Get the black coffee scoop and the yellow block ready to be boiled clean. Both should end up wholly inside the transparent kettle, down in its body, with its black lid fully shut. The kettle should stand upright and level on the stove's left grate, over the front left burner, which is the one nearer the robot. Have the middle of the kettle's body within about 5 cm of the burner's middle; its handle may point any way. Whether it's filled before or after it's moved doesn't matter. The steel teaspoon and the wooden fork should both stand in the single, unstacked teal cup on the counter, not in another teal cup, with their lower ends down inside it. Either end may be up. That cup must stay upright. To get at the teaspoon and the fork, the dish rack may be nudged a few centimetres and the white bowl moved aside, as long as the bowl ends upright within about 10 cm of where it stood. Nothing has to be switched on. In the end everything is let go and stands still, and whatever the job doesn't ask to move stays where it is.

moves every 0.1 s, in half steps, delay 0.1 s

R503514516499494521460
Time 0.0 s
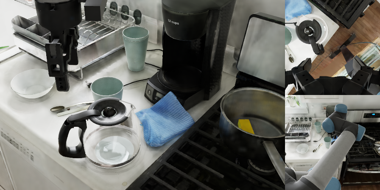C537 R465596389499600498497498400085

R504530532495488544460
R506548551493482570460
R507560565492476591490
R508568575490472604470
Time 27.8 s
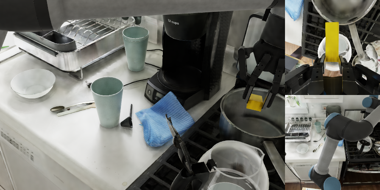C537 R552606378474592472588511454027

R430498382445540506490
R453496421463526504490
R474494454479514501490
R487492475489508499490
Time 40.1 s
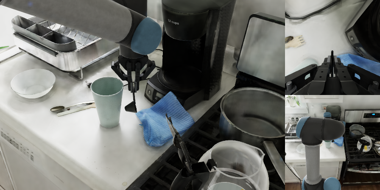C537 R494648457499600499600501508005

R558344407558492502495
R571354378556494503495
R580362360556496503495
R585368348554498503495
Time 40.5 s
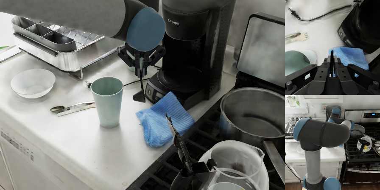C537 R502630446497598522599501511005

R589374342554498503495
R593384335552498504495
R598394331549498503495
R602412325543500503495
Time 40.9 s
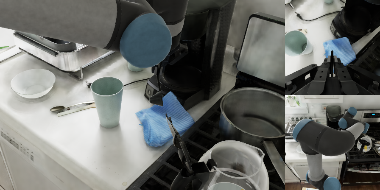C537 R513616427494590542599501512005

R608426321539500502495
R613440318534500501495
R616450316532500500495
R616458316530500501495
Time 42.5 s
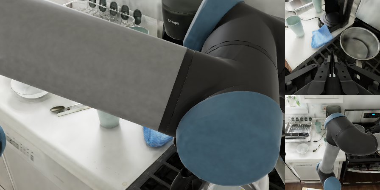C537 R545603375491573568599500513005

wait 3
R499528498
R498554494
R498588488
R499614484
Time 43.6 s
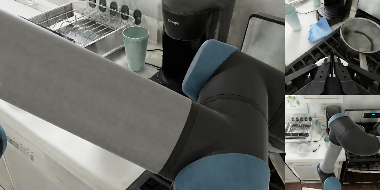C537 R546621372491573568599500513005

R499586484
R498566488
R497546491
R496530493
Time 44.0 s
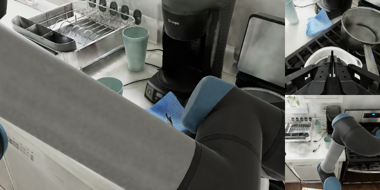C537 R546630371491573568599500513005

R496518495
R497512497
R497508497500500500514
R497506497500500500507
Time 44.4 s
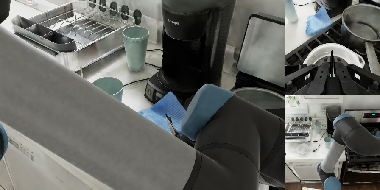C537 R546632370491573568599500513005

R497506497500500500507
R497504499500500500507
hold
hold
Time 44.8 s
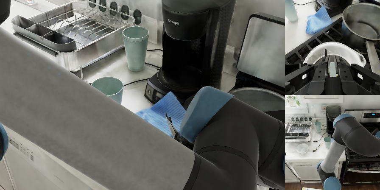C537 R545633370491573568599500513012

hold
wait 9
R503474489
R505450475
R503418465493514504500
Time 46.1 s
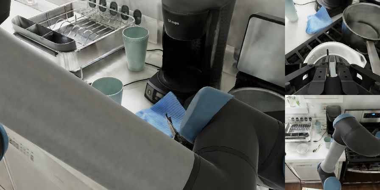C537 R545632370491573568599500513012

R501392458486528509500
R494386464475552514500
R489386474466572519500
R484392484459588524500
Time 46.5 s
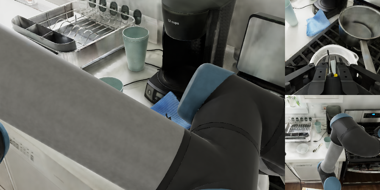C537 R545620365497577564600505499012

R480398490456596527500
R477402495454602528500
R476404497454604528500
R475404500454604528500
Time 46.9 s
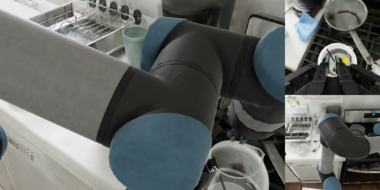C537 R543608364509588547590513458012

R475404500452604526500
R465402497455606523500
R456400494456608519500
R415412479473596496500
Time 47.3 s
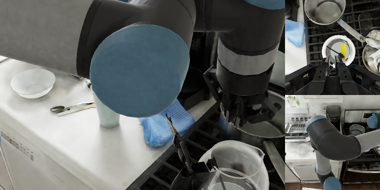C537 R540597364513596523562510422012

R377426467487586473500
R342452455505560446524
R316476447518538427524
R322522447526522412524
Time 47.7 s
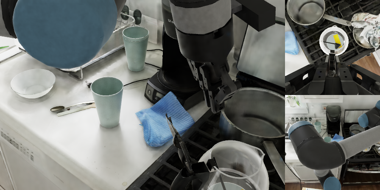C537 R525588359531594512534501406012

R337564453529510402524
R396616471526504412510
R450656489521502422500
R494668502515500438500
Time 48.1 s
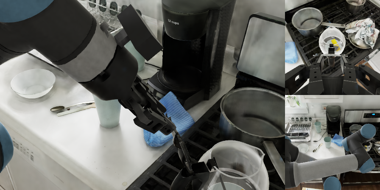C537 R508596354564574521530501404036

R516664510513500451500
R515622512508500468500
R508580510506500479500
R501546508503500489500
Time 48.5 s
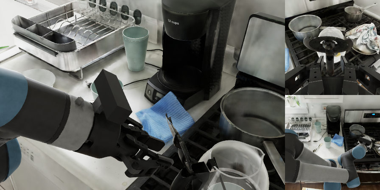C537 R510614354577559524530500405036

R497524505
R499512503
R499506503
hold
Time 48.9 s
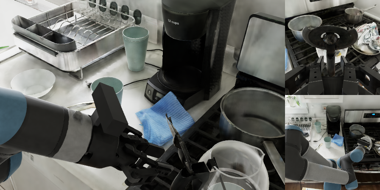C537 R510617355578557524530499405036

hold
hold
hold
hold
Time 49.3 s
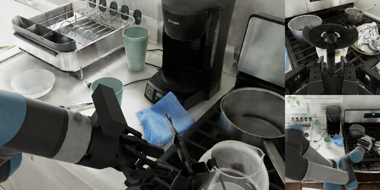C537 R510617355578557524530500404036

R515512508501502502500
R533524517501506502500
R547534520500506500500
R554538524500506500500
R551534521
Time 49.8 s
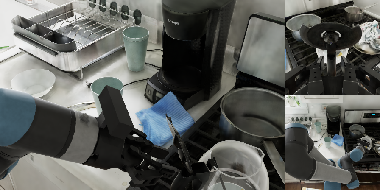C537 R513620357578558523528500404036

R544530517
R531520511
R519512506
R511504503499500498464
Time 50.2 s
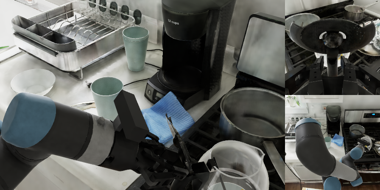C537 R518624359579558522527500404036

R506500500499500498464
R504498501499500498464
R504498499
R502498499500500500478
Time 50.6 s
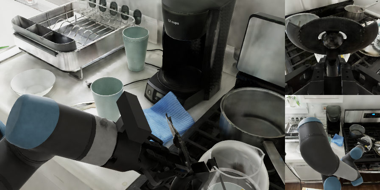C537 R519624359579557522527500404020

R502498499500500500480
R502498499500500500480
R500498500500500500480
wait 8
R503498501496500518490
R506494500490500535490
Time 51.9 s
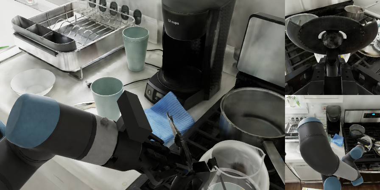C537 R519624359579558522527500404020

R511490503483500558490
R514486504478500575490
R515484506476500586490
R513484508474500593490
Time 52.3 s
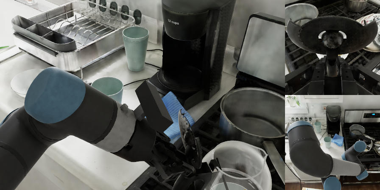C537 R521623359562576517526500403021

R511486509473500597490
R513488508471498598490
R516492510472498600490
R518494509472498600490
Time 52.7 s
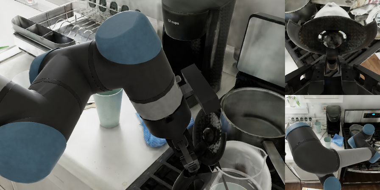C537 R523622360527596508526500403021

R520498508472498600490
R520500508471498598490
R521504508471498598490
R521506508471498598490
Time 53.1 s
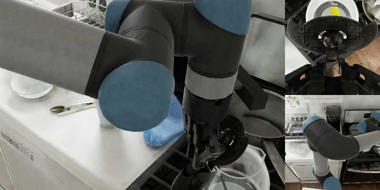C537 R526621361486599497526500404021

R521510508473500597490
R519512506473500597490
R516514505474500588490
R515514506478498581490
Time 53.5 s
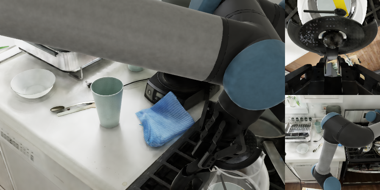C537 R529622361449585486526500403021

R509510503483498558490
R507508502489498537490
R504506501494498521516
R503506501497500511516
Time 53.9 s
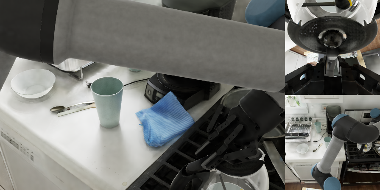C537 R530623362431570481527500404021

R501504502498500507516
R501504502499500504516
R500504500499500503510
hold
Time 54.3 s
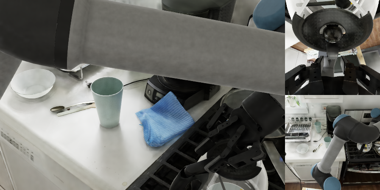C537 R530623362429568481527500404036

hold
hold
hold
hold
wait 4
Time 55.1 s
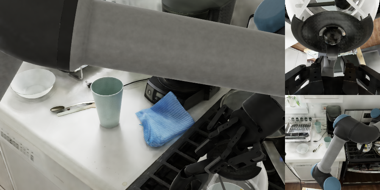C537 R530624362429568480527500404036

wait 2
R514476504
R528458508
R511442534504502482500
R490434558510504465500
R443444588514506441500
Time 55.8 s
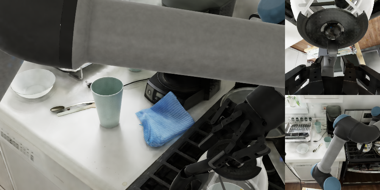C537 R532619364432570481526500404036

R403454610519508422500
R372468622522508413500
R352480627522508408500
R337490625522506415500
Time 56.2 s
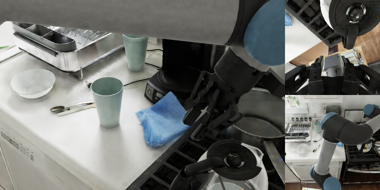C537 R520613377457590489523499403036

R329498621522504421500
R321506616520500432500
R317514611517498442500
R314518608515496451500
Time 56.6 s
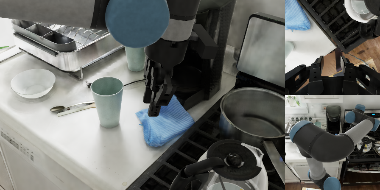C537 R500613391488599497522500402036

R313520604515494455500
R312522602513494458500
R314522599513494458500
R314522599513494458500
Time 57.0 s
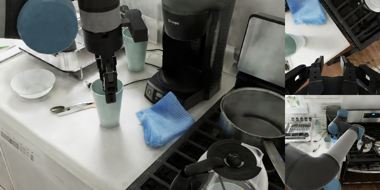C537 R477615404507600502524501403036

R314522599513492458500
R312520600512492458500
R311520598512492460500
R311520598512492460500
